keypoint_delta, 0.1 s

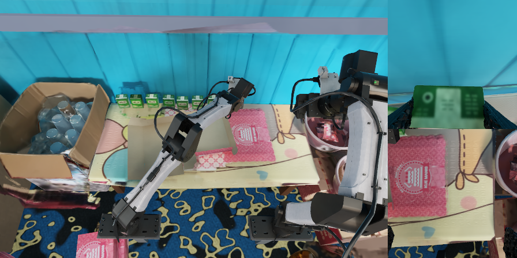R 363 536 421, 2 88 47, 100 0 -3, 94. L 179 791 694, 8 66 74, 99 0 -10, 49. Camera 854, 1 83 55, 100 -1 0

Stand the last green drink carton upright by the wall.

R500500500495500500504500500 L500495499487499505499497501
